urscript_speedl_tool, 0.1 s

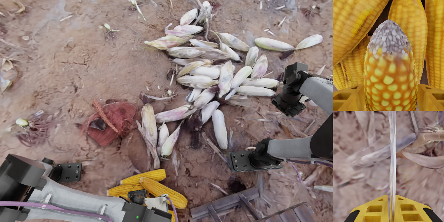R 536 652 300, 48 88 -5, 42 -28 -86, 1. L -71 711 -54, -2 100 3, 14 3 -99, 48. Camera 991, 3 91 41, 100 -4 0

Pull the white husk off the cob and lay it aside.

speedl(in_tool([-0.068, -0.006, 0.101, -0.05, -0.02, -0.01]), a=5) # right
rq_move(255) # right
speedl(in_tool([-0.007, -0.003, 0.006, 0.00, 0.00, 0.00]), a=5) # left
rq_move(240) # left
